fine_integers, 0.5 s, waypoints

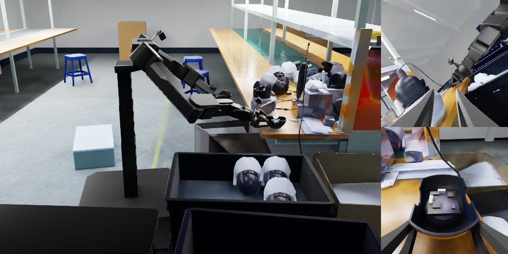R 725 -342 36, 90 -33 -27, -34 -94 0, 69. L 591 41 81, 7 -90 43, -71 -35 -61, 29. Base. Camera 100 -2050 658, 12 93 -34, 99 -13 0
72511,-34242,3573,23145,-4054,17525,6908,59099,4118,8055,6133,-12691,20781,2919,0,0,0

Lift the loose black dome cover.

72357,-34518,3094,23150,-4087,17479,5691,59099,4118,8056,6137,-12675,20814,3009,-7,3,-5
